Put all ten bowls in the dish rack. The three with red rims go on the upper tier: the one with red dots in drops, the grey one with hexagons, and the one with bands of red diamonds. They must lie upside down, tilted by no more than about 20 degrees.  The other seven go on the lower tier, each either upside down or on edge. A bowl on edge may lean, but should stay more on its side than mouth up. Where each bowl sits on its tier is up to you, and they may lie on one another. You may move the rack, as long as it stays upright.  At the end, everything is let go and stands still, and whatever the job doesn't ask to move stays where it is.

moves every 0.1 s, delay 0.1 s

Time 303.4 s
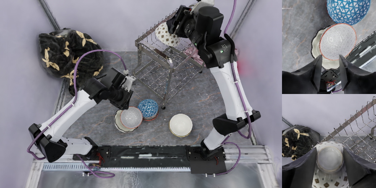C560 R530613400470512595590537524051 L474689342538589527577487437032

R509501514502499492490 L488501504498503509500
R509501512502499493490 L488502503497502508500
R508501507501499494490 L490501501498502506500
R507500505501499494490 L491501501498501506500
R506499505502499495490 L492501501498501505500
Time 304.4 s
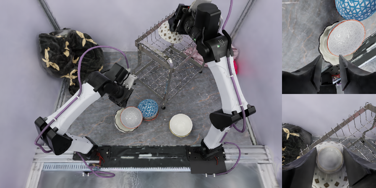C560 R533616407473513595593529523051 L472689345529593523576492436032

R503498501501499497490 L494500499499501503500
R504497500501499497490 L495500499
R504496499502499498490 L495500499
R504496499502499498490 L496500500
R504496499 L497500500
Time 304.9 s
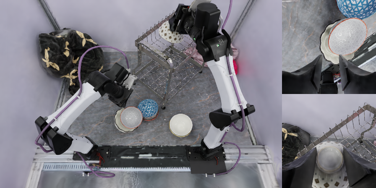C560 R533616408473513595593528523051 L471689345528593523576493435032

R502496498
R502496498
R501496498
R501496498
R501496498
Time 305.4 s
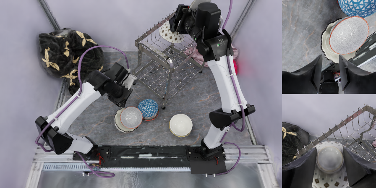C560 R533616408472513595594526524051 L470689345527594522576494435032

R501497498
R501496498
R501496498
R501497498
R501497498
R504499504501501498490 L500504500498500501500
R507503510501501496490 L500508500496500503500
R514509521500502493490 L499517499491501506500
R518516532500503490490 L498523498488501509500
